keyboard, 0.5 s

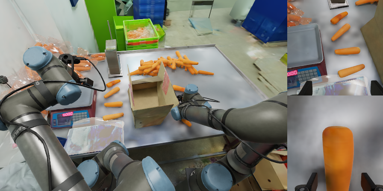R 296 905 533, 3 100 -4, 76 0 65, 69. L -327 505 491, 1 88 48, 100 1 -3, 88. Camera 935, -1 77 64, 100 1 0

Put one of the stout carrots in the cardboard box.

R> f2 x59
